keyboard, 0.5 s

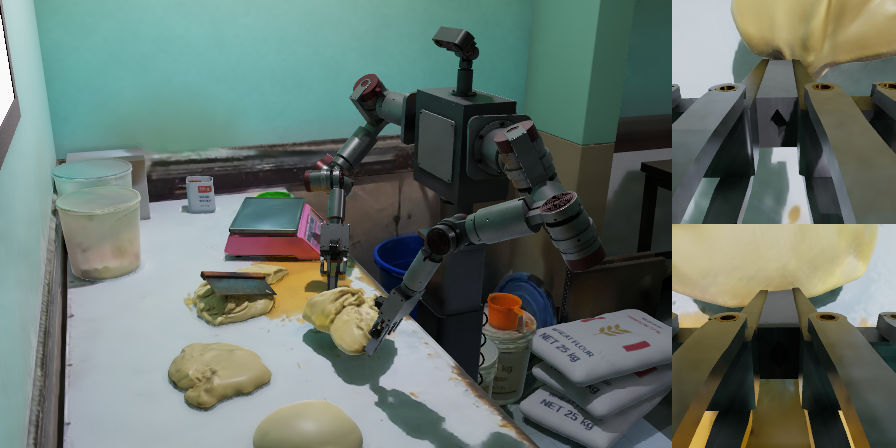R -11 825 1703, -5 74 -67, -100 -1 7, 0. L 86 818 1403, -37 88 29, 63 1 77, 0. Camera 907, 0 34 94, 100 0 0

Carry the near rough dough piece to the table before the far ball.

R> d14 f12 s35 k3 L> d13 f11 s36 e4
